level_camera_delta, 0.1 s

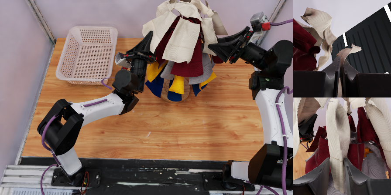R 211 558 522, -82 -14 56, 55 12 83, 25. L -2 557 563, 15 -41 90, -69 -69 -20, 5. Camera 962, -2 87 50, 100 2 0

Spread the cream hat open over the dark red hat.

R501497499500500501475 L501505502499501501495
